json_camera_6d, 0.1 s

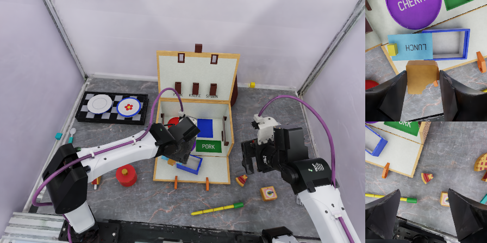R 235 122 725, -20 -9 97, 96 -23 18, 76. L -19 125 833, 16 13 98, 92 34 -19, 49. Camera 884, 2 -55 -83
{"right": {"position": [0.235, 0.122, 0.725], "rotation": [-0.211, -0.968, -0.137, 0.956, -0.233, 0.177], "gripper": 0.076}, "left": {"position": [-0.019, 0.125, 0.833], "rotation": [0.355, -0.932, 0.068, 0.922, 0.337, -0.191], "gripper": 0.049}}

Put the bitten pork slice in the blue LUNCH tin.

{"right": {"position": [0.237, 0.121, 0.724], "rotation": [-0.197, -0.972, -0.127, 0.963, -0.216, 0.163], "gripper": 0.077}, "left": {"position": [0.017, 0.117, 0.843], "rotation": [0.307, -0.951, 0.041, 0.938, 0.296, -0.179], "gripper": 0.004}}
